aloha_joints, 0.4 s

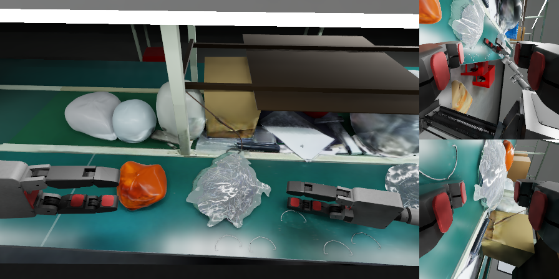R joints 116 -35 20 50 -7 72 127, 492 -295 73, 33 91 -26, -1 28 96, 106. L joints -76 -46 60 -115 -119 89 -26, 405 261 258, 19 -93 -33, 1 -33 94, 106. Torso joints 540. Base. Head 0 46. Camera 137 1 741, 69 0 -72, 1 -100 0
[-1.331, -0.797, 1.049, -2.012, -2.082, 1.557, -0.455, 1.00, 2.021, -0.607, 0.346, 0.875, -0.116, 1.261, 2.210, 1.00, 0.540, 0.000, 0.000, 0.000, 0.000, 0.799]

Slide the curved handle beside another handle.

[-1.331, -0.797, 1.049, -2.012, -2.082, 1.557, -0.455, 1.00, 2.030, -0.607, 0.334, 0.869, -0.134, 1.287, 2.210, 1.00, 0.540, 0.000, 0.000, 0.000, 0.000, 0.799]
